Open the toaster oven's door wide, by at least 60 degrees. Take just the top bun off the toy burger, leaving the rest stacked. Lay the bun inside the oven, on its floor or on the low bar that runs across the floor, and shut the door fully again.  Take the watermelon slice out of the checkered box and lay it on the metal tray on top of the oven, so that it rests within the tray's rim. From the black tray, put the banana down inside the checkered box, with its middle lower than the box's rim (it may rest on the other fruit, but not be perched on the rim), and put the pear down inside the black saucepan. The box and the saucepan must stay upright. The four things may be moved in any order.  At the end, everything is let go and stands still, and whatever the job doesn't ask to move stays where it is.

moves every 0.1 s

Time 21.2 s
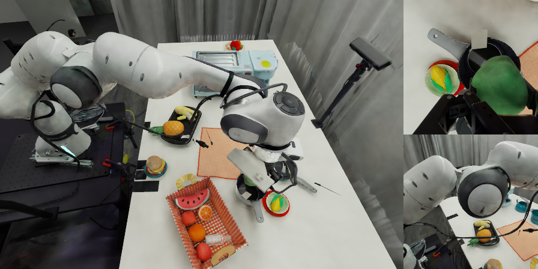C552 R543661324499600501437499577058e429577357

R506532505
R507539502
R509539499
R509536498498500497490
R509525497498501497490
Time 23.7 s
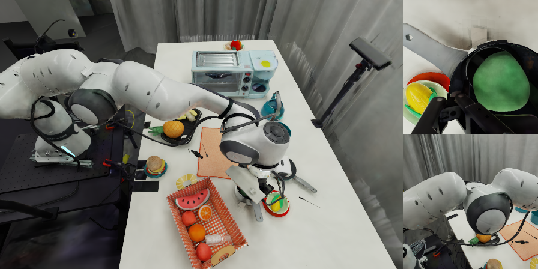C552 R545686325500600501437499577074e432590356

hold
hold
hold
hold
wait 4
R499477499
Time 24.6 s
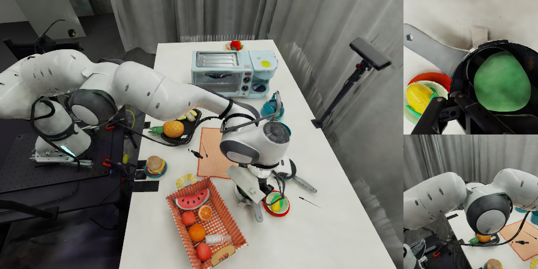C552 R545686325500600501437499578074e432590356

R499454499
R494438499
R486428500501501502500
R467442499503503505500
R451461498505504506500
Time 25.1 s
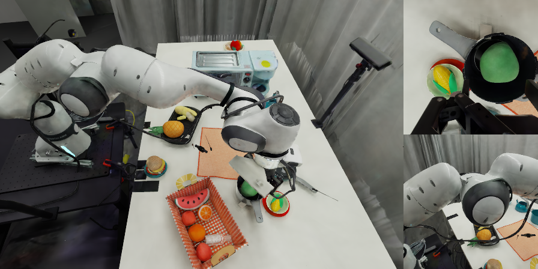C552 R546667322503600500438502578074e430580356

R445479499506504507500
R438491500507505507492
R437496501507506506492
R436497501507506505494
R449496505506505503500
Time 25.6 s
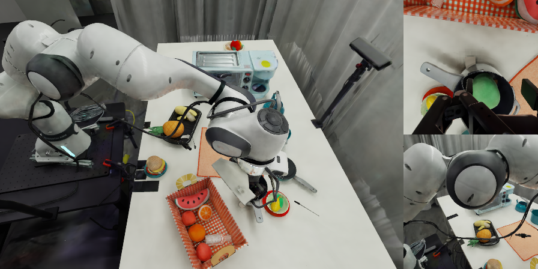C552 R530665317496600503443495582066e424565354

R449494506507505502500
R446494506508506502500
R441494504508507502500
R437496501508507502493
R436497500508507502493
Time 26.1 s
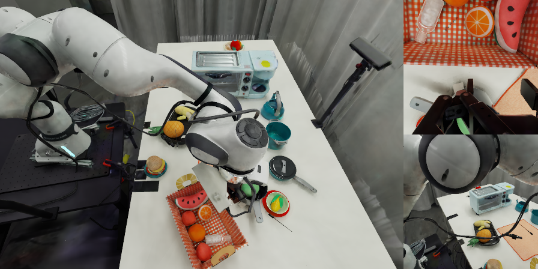C552 R515665314492599509450489586062e417555353

R438498501508506501495
R451497504507504500500
R456498505506503500500
R462498506506503500500
R465499507506503499500
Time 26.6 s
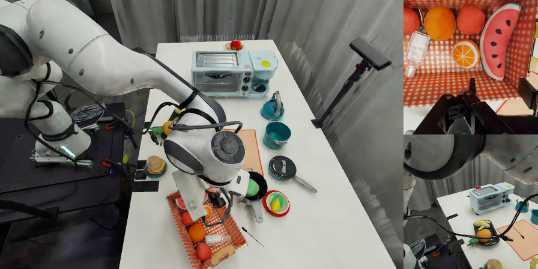C552 R501666312490599513455483588060e411548352

R469499506505503499500
R472498505505502499500
R475497505504502499500
R478496505504502498500
R479496505504502498500
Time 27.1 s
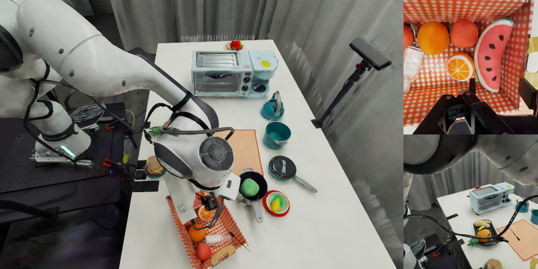C552 R496667311489598515457482588060e409546351

R479496504504502498500
R479496504504501499500
R482496504504501499500
R485496505504501498500
R487495506503501498500
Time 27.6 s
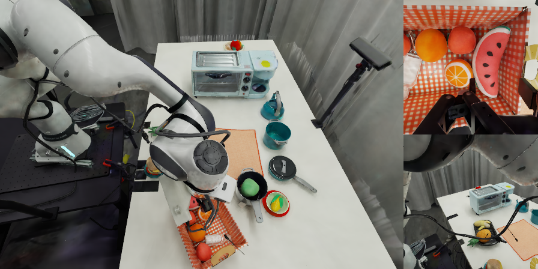C552 R493668311489598516458480588060e408545351

R488495506503501498500
R488495506503501498500
R489495506503501498500
R489495504
R491497503
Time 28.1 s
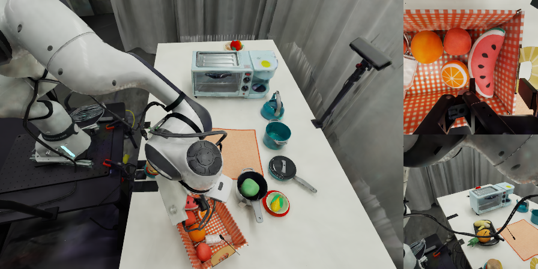C552 R491667312491598519458479588060e406543351

R495499502
R498501502
R501502501
R502502500
R503501500
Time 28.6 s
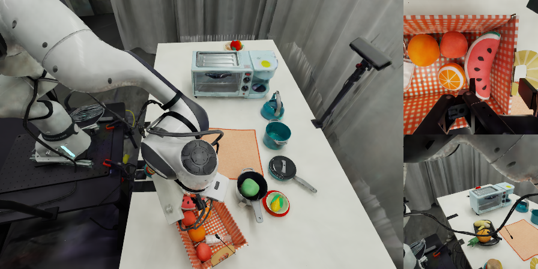C552 R489666312491598519458479588060e405542352

R503501499
R502501499
R502501498
R502501498
R502501498
R502501498
R502501499
R502516496
R502531493
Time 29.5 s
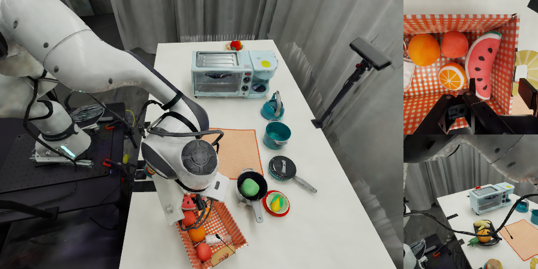C552 R489667312491598519458479588060e405542352

R501535492
R501540493
R502537494501499500500
R503531495
R503526496
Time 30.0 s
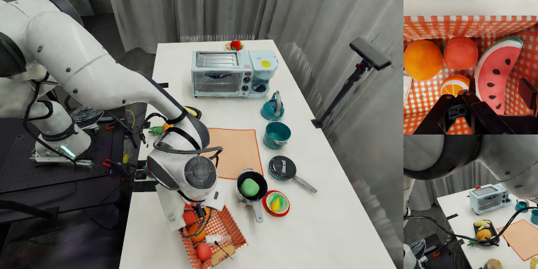C552 R489681310490598518458479588060e410548349

R503517497
R503513498503500500500
R503511499504500501500
R503510499505500501500
R501511500506499502500
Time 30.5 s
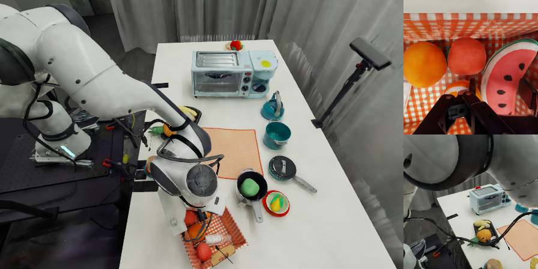C552 R490686309490598519458478588060e413552348

R500509502506499502500
R500509503506499502500
R499510505506500502500
R499509505505500501500
R499509505505500501500
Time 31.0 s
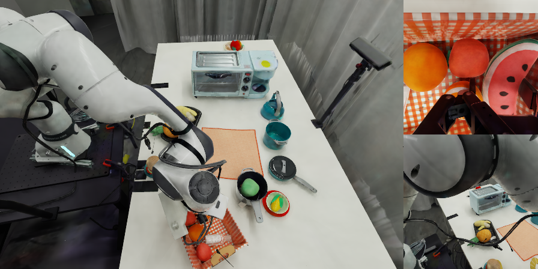C552 R490687309489597522458475588060e414554346

R499508505504499501500
R499508504504499501500
R499508504503499501500
R499508504503499501500
R499508504503500501500
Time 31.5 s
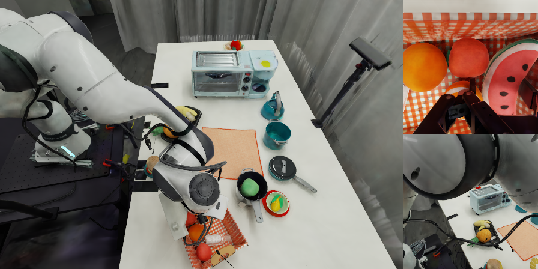C552 R490687309489597523458474587060e414554346

R499508504
R499508504
R499508504
R499508504
R499508504
R499508504
R499508504
R499501505
R498493506
R498494507
R498495507
R498498507
R498501506
R498503506
R498506505
R498508504
R499509504
R499509504
R499509504
R499509504
R499509504
R499509504
R499509504
R499509504
R499509504
R499509504
R499509504
R498509504
R498509504
R499509504
R497510502502500501495
R495512501502500501495
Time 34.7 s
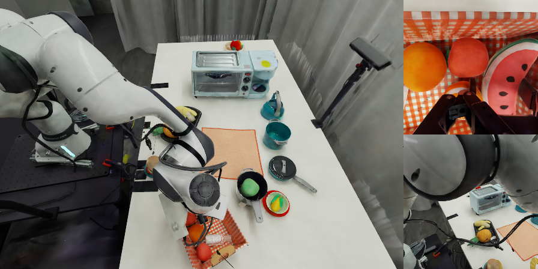C552 R490687310488596524458473587057e414554346

R495512501
R495515500
R495517499
R496515500
R496513500
R496513500
R496513500
R496513500
R496513500
R496513500
R496513500
R497513500
R496513500
R497513500
R497513500
R497513500
R497513500
R497513500
R498502500
R500491500
R500488501
R499486502
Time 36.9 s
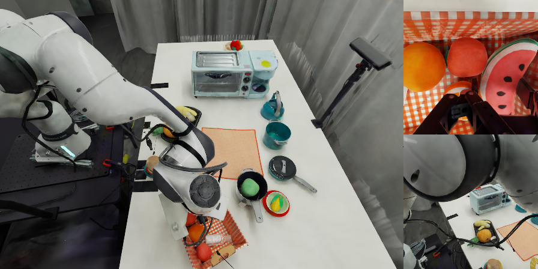C552 R490687310488596525459473587055e413555345

R498487504501499501507
R497489506501499501507
R496490506501499501505
R495490506
R495490505
R495490505
R495490505
R495490505
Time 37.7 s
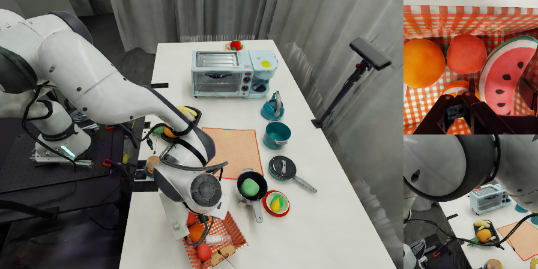C552 R490686310488596525458472587061e413554345

R495490504
R494492502
R494495501
R494499500
R495501499
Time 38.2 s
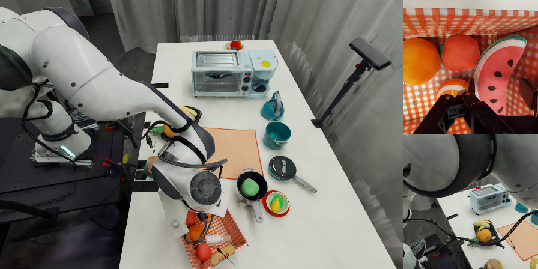C552 R489683311488596526458471586061e412553346

R498502499
R500502500
hold
hold
hold
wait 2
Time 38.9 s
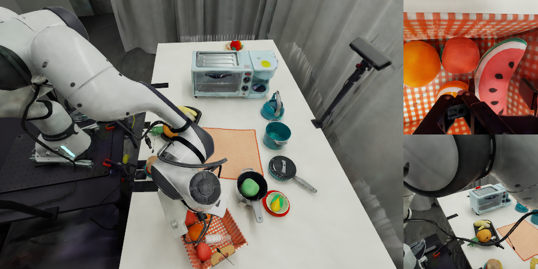C552 R489684311487596526458471586061e412552346

hold
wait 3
R501506499
R501510499
R501513500
R501514499
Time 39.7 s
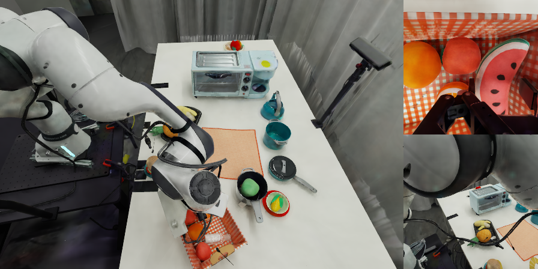C552 R488685312487596526458471586061e412553346

R502514499
R502514498
R503514497
R503513497
R504511497
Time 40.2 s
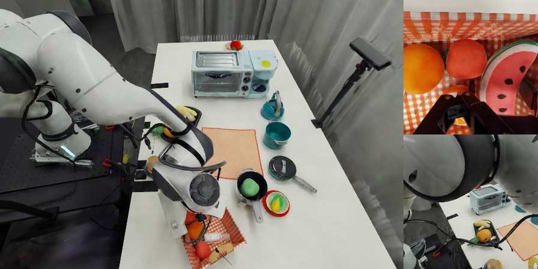C552 R488688312487596526459471586061e413554345

R504510496
R504508496
R505507496
R505507496
R505507496
R505506496
